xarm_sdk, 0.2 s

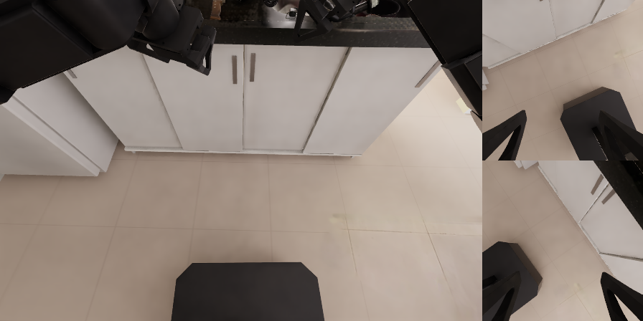R 654 -110 317, 29 38 -88, 80 -61 1, 84. L 561 121 305, 34 -16 -93, -42 -91 0, 81. Base. Camera 218 27 546, 50 -1 -86, -1 -100 0
right.set_servo_cartesian([653.8, -110.0, 316.7, 179.6, -28.4, 52.9])
right.set_gripper_position(715)
left.set_servo_cartesian([560.7, 121.0, 304.8, -180.0, -22.0, -24.8])
left.set_gripper_position(686)
base.move(0.0, 0.0, 0.0)

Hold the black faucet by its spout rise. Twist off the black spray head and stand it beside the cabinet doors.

right.set_servo_cartesian([653.8, -110.1, 316.5, 179.6, -28.4, 52.9])
right.set_gripper_position(713)
left.set_servo_cartesian([560.8, 121.0, 305.0, -180.0, -21.9, -24.8])
left.set_gripper_position(683)
base.move(9.7, -2.7, 0.0)
